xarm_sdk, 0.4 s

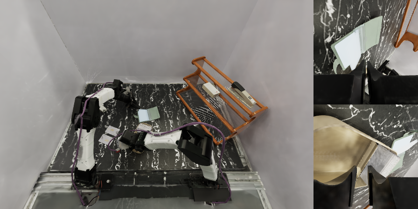R 237 65 45, 52 24 -82, 79 23 57, 21. L 451 93 74, 16 -75 -64, 14 -63 77, 0. Camera -110 -20 812, 62 -2 -79, -1 -100 1
right.set_servo_cartesian([236.6, 65.2, 44.8, 145.2, -3.7, 109.0])
right.set_gripper_position(193)
left.set_servo_cartesian([451.5, 93.5, 73.8, 130.1, 0.4, 12.2])
left.set_gripper_position(0)

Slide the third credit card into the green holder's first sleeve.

right.set_servo_cartesian([240.0, 63.5, 47.5, 146.8, -9.4, 101.2])
right.set_gripper_position(171)
left.set_servo_cartesian([451.4, 93.4, 73.6, 130.0, 0.4, 12.2])
